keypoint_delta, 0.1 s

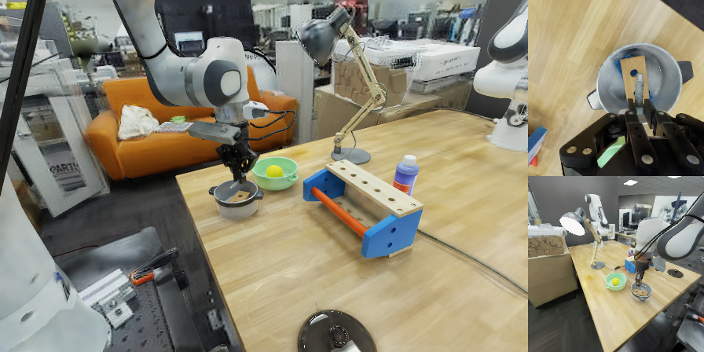R -87 359 638, 0 100 0, -83 0 56, 18. Camera 451, -3 49 87, 100 5 0

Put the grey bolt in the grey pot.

R499502502484500510513500490
